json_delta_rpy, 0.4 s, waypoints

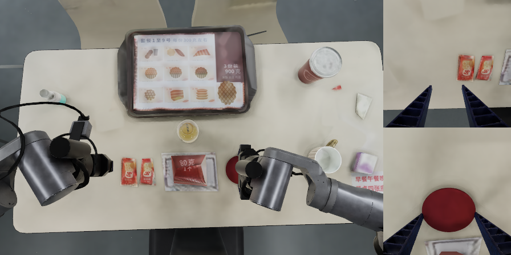R 247 -149 16, 0 0 -100, -100 1 0, 90. L 261 263 114, -1 -1 -100, 3 -100 1, 54. Camera 299 2 860, 10 0 -100, 0 -100 0

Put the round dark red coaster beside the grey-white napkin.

{"right": {"position": {"x": -0.5, "y": -0.1, "z": -1.2}, "rotation": {"roll": 0.1, "pitch": 0.1, "yaw": 0.1}, "grip": 0.83}, "left": {"position": {"x": 0.0, "y": 0.1, "z": 0.0}, "grip": 0.51}}
